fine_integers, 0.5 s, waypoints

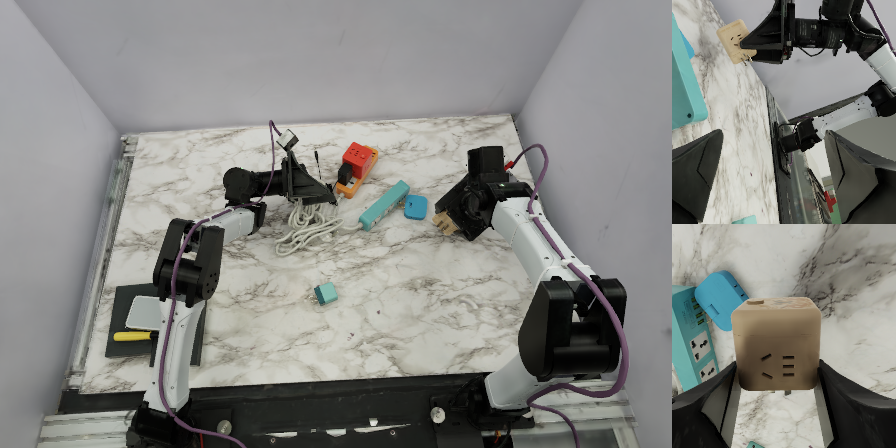R 397 -298 98, 43 -9 -90, -73 -62 -29, 58. L 457 -17 149, -2 -99 14, -35 14 93, 83. Camera -3 -21 889, 45 -1 -89, -6 -100 -1
39651,-29787,9769,-26509,13058,-6583,5757,45712,-1687,14898,14081,-2672,2812,8277

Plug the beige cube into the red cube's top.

41007,-23857,12769,-23749,8143,-7084,1621,45749,-1688,14998,14048,-2726,2845,8366
